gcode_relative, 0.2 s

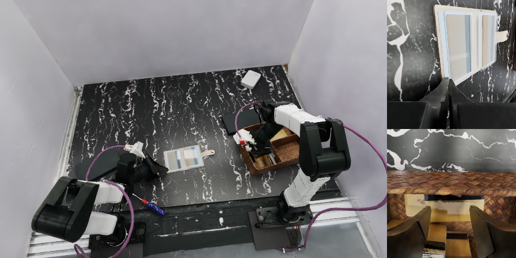R 261 -246 42, -13 47 -88, 97 25 -1, 52. L 234 129 17, 59 -61 -53, 0 -66 75, 0. Camera -143 26 891, 54 -4 -84, -10 -99 -2

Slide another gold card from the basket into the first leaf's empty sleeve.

T1 G91 G1 X-0.1 Y0.5 Z-4.7 A0.0 B0.0 C0.0 S52.4
